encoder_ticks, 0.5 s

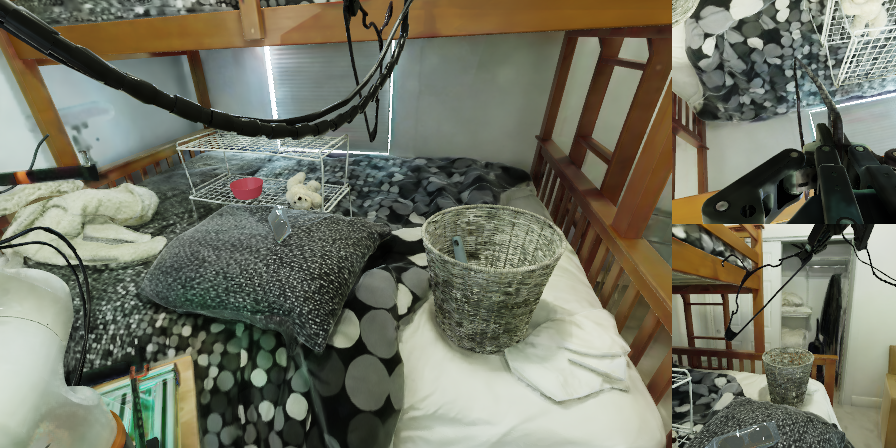R joints 4 -23 2 -102 35 110 -37, 510 184 668, 40 57 -72, -67 72 19, 6. Camera 247 -357 623, 32 81 -49, 92 -40 -5
2094,1786,2066,888,2450,3297,1629,6

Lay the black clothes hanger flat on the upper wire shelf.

2134,1784,2072,809,2564,3297,1686,0
